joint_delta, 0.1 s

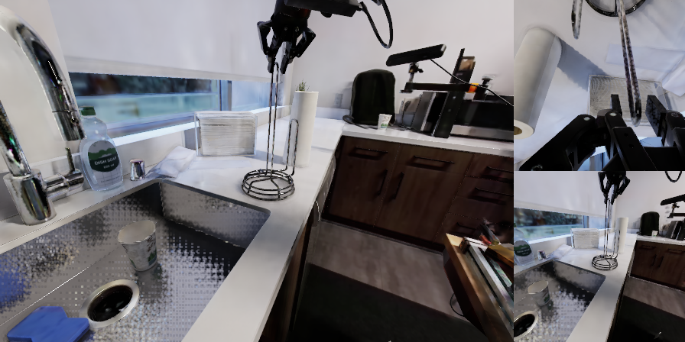R joints -41 -1 43 -106 -25 125 57, 650 -47 339, 36 -34 -87, 68 73 -1, 31. Camera 421 481 299, 42 -82 -39, -88 -47 4

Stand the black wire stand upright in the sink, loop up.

R500507500496490510507501
